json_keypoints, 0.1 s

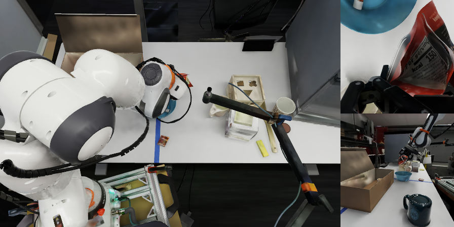R 367 -442 195, 40 -37 -84, 89 -8 45, 85. Camera -167 -259 1012, 43 -13 -89, -28 -96 0
{"arm": {"points": [319.7, -396.8, 295.6, 320.5, -437.5, 171.1, 413.6, -445.7, 218.6]}}

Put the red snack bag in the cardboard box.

{"arm": {"points": [330.0, -396.6, 306.1, 333.2, -438.4, 182.2, 424.5, -447.7, 231.4]}}
